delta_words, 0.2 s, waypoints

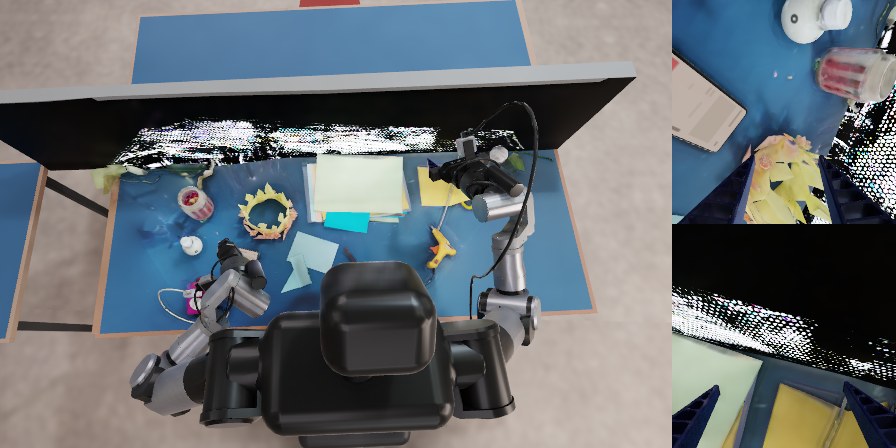R 313 980 510, -27 55 79, 95 1 32, 103. L -322 1080 256, -38 75 54, -44 -66 61, 56. Camera 1209, -1 96 29, 100 1 0

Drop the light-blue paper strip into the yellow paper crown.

L right 20 down 4 near 3 tipnear 3 cw 8 tipleft 3 open 1
